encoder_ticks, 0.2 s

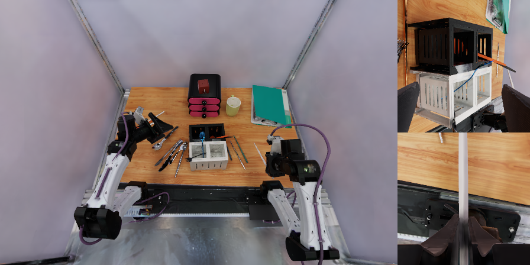R joints 3 32 53 -84 -7 -4, 85 -287 174, 45 13 -88, 15 -99 -7, 7. L joints -4 50 44 -24 33 -46, 259 175 234, 69 -59 -43, 0 -58 81, 84. Camera -183 6 943, 52 2 -86, 0 -100 -2
2079,2410,2648,1092,1970,2005,7,2004,2622,2544,1774,2418,1528,84

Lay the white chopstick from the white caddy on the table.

1910,2393,2576,1201,1837,1801,0,2004,2622,2544,1774,2418,1528,84
